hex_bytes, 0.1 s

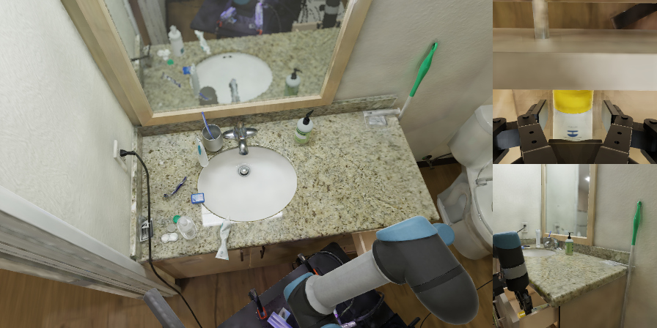R 637 1313 314, -3 98 18, -99 -1 -14, 54. Camera 1213, 0 89 45, 100 0 0

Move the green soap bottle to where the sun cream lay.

7FC7FD7B68018017F85C0
